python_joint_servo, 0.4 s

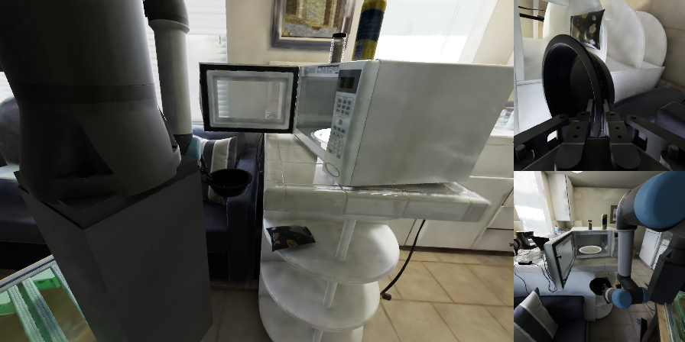R joints -144 -17 114 -194 -138 170, 414 240 483, 49 -55 -67, -47 48 -74, 9. Camera -123 -258 857, 80 42 -43, 48 -88 4
arm.servo_j([-2.519, -0.289, 1.985, -3.378, -2.400, 2.962])
arm.gripper.move(0.009)

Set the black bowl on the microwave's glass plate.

arm.servo_j([-2.618, -0.664, 2.132, -3.301, -2.407, 2.764])
arm.gripper.move(0.000)
